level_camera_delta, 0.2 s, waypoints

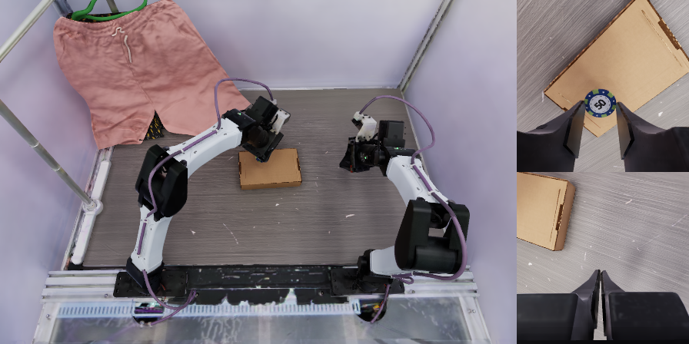R 252 832 506, -43 70 57, 90 28 33, 0. L 2 846 551, 30 88 37, 77 1 -63, 39. Camera 944, -1 87 50, 100 1 0

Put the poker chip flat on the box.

R500500500501501500500 L514523498497502502494
